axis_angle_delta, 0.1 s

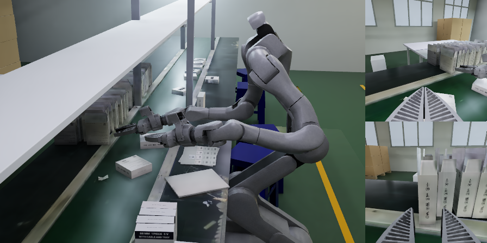R 685 -195 63, 96 12 -27, 13 -99 0, 51. L 441 216 210, 83 -47 -29, -49 -87 0, 0. Base. Camera 125 1742 848, 11 -93 -34, -99 -11 0

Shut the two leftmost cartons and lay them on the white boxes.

right position: 2.2 0.2 -1.0; rotation: 0.00 -0.91 0.40 0.9; gripper: 5.2
left position: 0.0 0.0 0.0; rotation: 0.90 -0.13 -0.41 0.1
base: 0.0 0.0 0.0
